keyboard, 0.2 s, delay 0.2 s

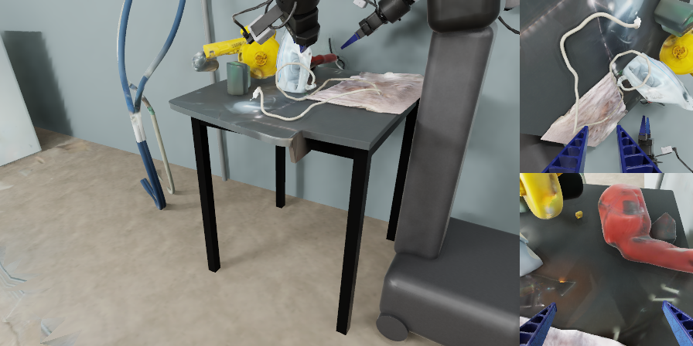R 308 231 1416, -73 60 32, 42 2 91, 103. L 86 148 909, 4 71 70, -43 -62 65, 30. Camera 357, -1 47 88, 100 3 0

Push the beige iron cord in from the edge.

esc
